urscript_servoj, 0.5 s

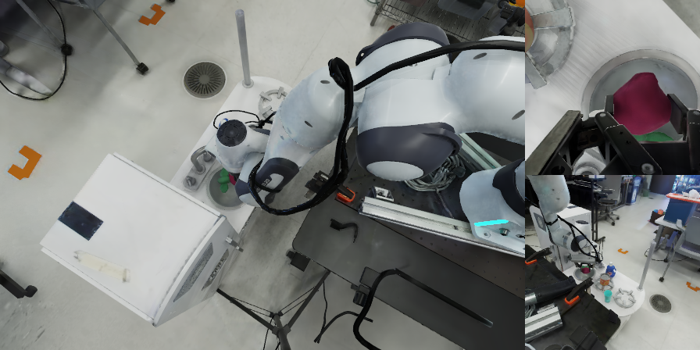R joints 20 81 -1 -82 5 165 -29, 575 190 65, 1 2 -100, -69 73 1, 53. Camera 355 393 1060, 15 -24 -96, -84 -53 0
servoj([0.3414, 1.4170, -0.0255, -1.4372, 0.0953, 2.8754, -0.5104])
rq_move(100)

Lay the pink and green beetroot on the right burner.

servoj([0.4059, 1.1875, -0.1811, -1.5352, 0.0104, 2.4197, -0.4940])
